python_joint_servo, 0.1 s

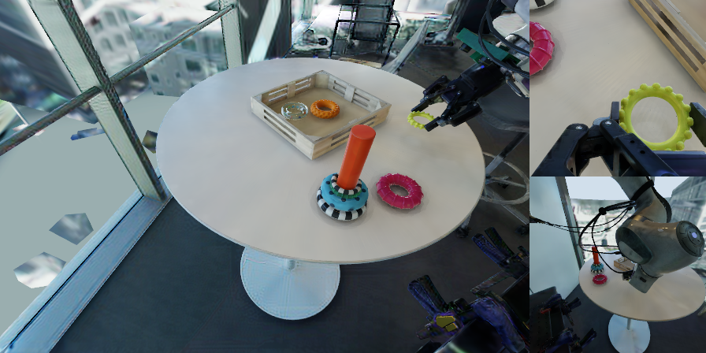R joints -10 24 -16 -121 63 122 43, 558 -115 75, 30 61 -74, 91 -42 2, 66. Camera 267 492 453, 60 -32 -73, -48 -88 -2
arm.servo_j([-0.180, 0.419, -0.283, -2.115, 1.107, 2.135, 0.757])
arm.gripper.move(0.066)

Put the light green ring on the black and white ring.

arm.servo_j([-0.055, 0.148, -0.272, -2.307, 1.037, 2.205, 0.943])
arm.gripper.move(0.053)
